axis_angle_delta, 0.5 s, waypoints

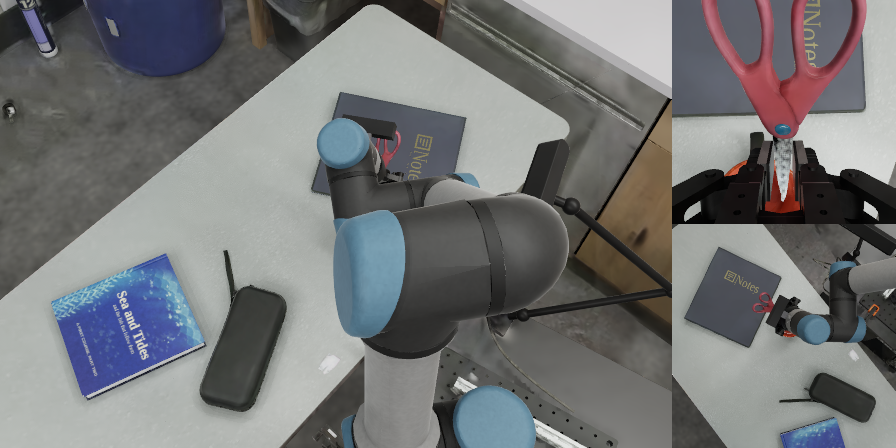R 380 -338 185, 0 -43 -90, -96 -25 12, 13. Camera 51 342 1304, 26 -43 -86, -85 -52 0

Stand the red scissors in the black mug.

position: 0.2 1.7 0.2; rotation: -0.43 -0.45 -0.79 7.4; gripper: 0.0
